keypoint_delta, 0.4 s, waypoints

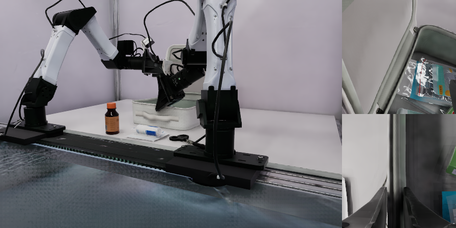R -38 156 957, -75 51 42, 52 6 85, 9. L -29 51 1194, 98 1 -21, -21 -19 -96, 86. Camera 237, 0 19 98, 100 0 0

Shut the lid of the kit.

R498498503504499509493496494 L500502499499498496500502504
